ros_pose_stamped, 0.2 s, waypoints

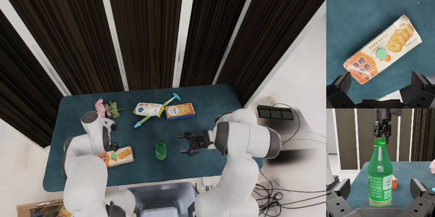R 348 -101 170, -7 100 -1, 100 7 0, 85. L 331 307 202, -1 0 -100, -40 -92 0, 85. Camera -83 17 1212, 55 -2 -83, -3 -100 1
right_pose: {position: {x: 0.3482, y: -0.1012, z: 0.1702}, orientation: {x: -0.484, y: -0.520, z: -0.480, w: 0.516}}
right_gripper: {position: 0.0847}
left_pose: {position: {x: 0.3306, y: 0.3071, z: 0.2019}, orientation: {x: 0.979, y: -0.206, z: -0.003, w: 0.001}}
left_gripper: {position: 0.0849}

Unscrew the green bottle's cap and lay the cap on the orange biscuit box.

finished: true
